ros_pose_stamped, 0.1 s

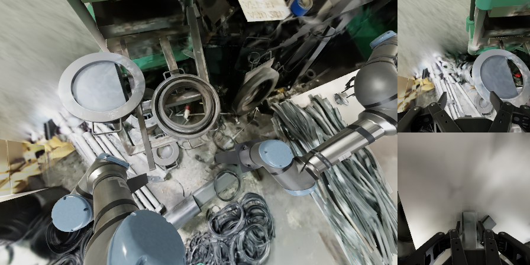R 212 -1152 24, -22 18 -96, -96 -18 19, 40. L 370 447 405, 44 -1 -90, 0 -100 1, 88. Camera 72 2 759, 16 -16 -97, -26 -96 12
right_pose: {position: {x: 0.2118, y: -1.1517, z: 0.0243}, orientation: {x: 0.754, y: -0.640, z: -0.147, w: 0.003}}
right_gripper: {position: 0.0405}
left_pose: {position: {x: 0.3701, y: 0.4467, z: 0.4054}, orientation: {x: 0.974, y: 0.001, z: 0.227, w: 0.007}}
left_gripper: {position: 0.0876}

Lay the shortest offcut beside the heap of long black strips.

right_gripper: {position: 0.0374}
